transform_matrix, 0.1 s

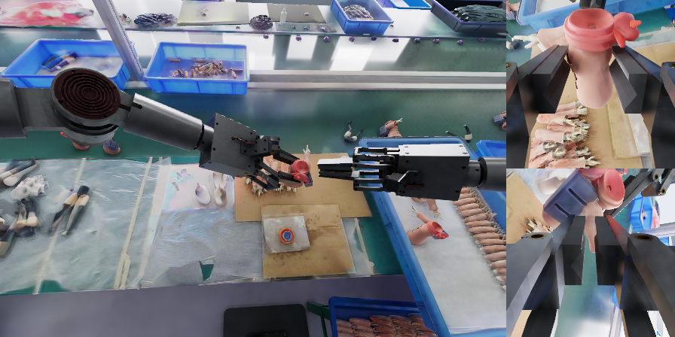R 421 -62 214, 35 82 -46, 49 26 83, 7. L 428 3 196, 6 -81 -58, -97 8 -21, 31. Camera 205 115 563, 53 -6 -85, -5 -100 4
right matrix: -0.799 0.488 0.351 0.421 0.517 0.261 0.815 -0.062 0.306 0.833 -0.461 0.214; gripper: 0.007
left matrix: -0.218 -0.974 0.057 0.428 -0.578 0.082 -0.812 0.003 0.786 -0.210 -0.581 0.196; gripper: 0.031

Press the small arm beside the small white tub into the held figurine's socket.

right matrix: -0.714 0.594 0.370 0.417 0.583 0.212 0.785 -0.060 0.388 0.776 -0.498 0.221; gripper: 0.041
left matrix: -0.222 -0.974 0.050 0.424 -0.573 0.088 -0.815 0.001 0.789 -0.209 -0.578 0.199; gripper: 0.000
